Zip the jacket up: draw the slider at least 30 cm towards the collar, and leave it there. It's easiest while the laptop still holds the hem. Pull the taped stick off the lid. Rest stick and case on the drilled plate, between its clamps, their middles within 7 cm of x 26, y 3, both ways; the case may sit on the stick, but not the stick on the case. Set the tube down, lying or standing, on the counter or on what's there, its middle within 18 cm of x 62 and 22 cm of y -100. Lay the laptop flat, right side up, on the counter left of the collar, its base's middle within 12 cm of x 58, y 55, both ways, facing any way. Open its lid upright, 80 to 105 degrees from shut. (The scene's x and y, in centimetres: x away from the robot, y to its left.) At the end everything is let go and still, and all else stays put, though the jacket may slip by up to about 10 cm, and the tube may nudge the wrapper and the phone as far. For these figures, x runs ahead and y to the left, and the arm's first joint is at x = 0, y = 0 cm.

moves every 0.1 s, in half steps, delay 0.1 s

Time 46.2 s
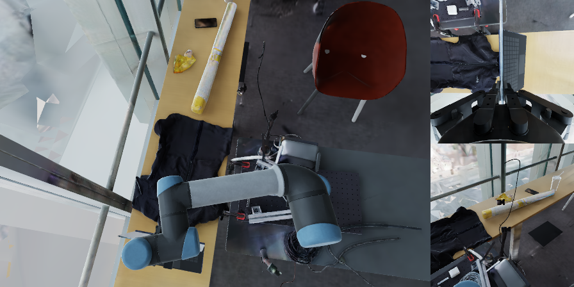C570 R455766243503600509482509402005

R480520380
R481530390
R484542400
R486548405
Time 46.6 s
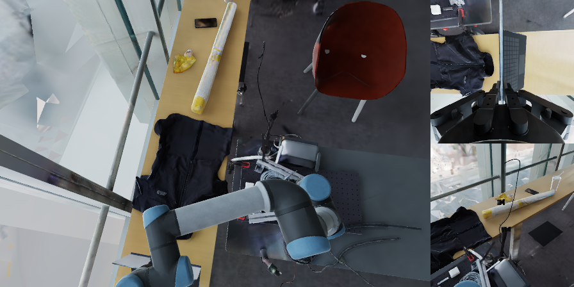C570 R451772222503600509482510402005

R485546413
R486540419
R487530435
R490524445
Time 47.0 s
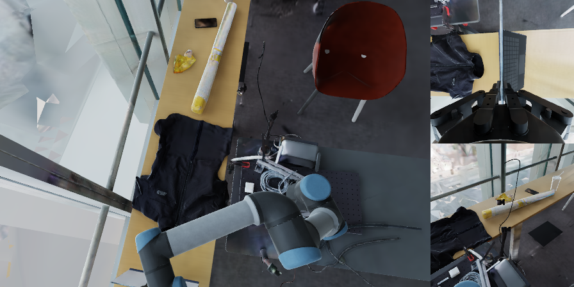C570 R449781208503600509482510402005

R493514463
R494506473
R497498488
R496492494
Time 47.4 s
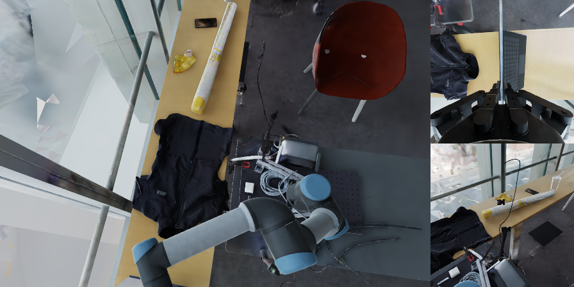C570 R448785203503600509482510402005

R500490496
R500490496
R500492498
R498492498
R500492498
R500492498
R500496500
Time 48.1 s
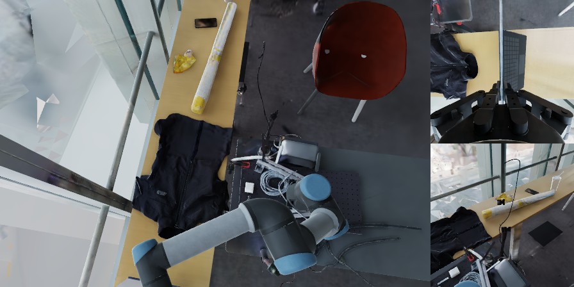C570 R448784203502600509482509402005

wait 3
R500510500
R500522500
R502538500
R502542500
